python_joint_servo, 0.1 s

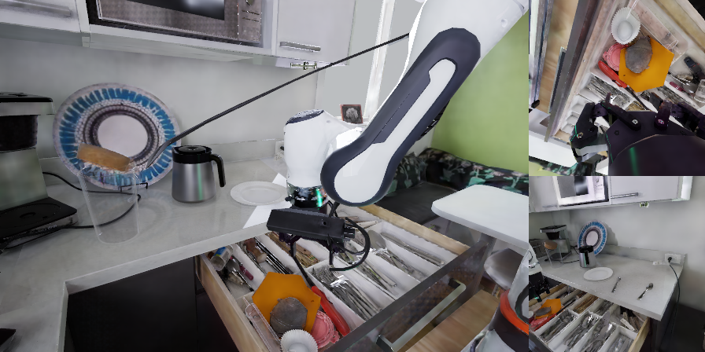R joints 2 -5 27 -155 -16 146 95, 347 162 2, 2 -20 -98, 80 59 -10, 87. Camera -35 529 382, 82 -48 -32, -49 -87 4
arm.servo_j([0.041, -0.083, 0.472, -2.706, -0.275, 2.546, 1.665])
arm.gripper.move(0.087)

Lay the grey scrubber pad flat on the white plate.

arm.servo_j([0.050, 0.054, 0.507, -2.644, -0.436, 2.571, 1.965])
arm.gripper.move(0.088)
